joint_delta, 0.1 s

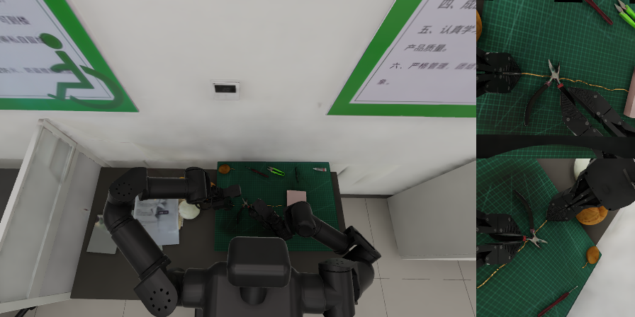R joints -15 -42 40 -139 -86 68 -50, 302 -27 46, 40 41 -82, 72 -70 0, 12. L joints -109 43 -130 -123 81 43 -2, 327 85 22, 4 -28 -96, -99 -16 0, 0. Camera 71 45 1221, 39 0 -92, 2 -100 1

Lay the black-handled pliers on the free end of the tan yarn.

R495515508506496505487488 L500500500500499500499500
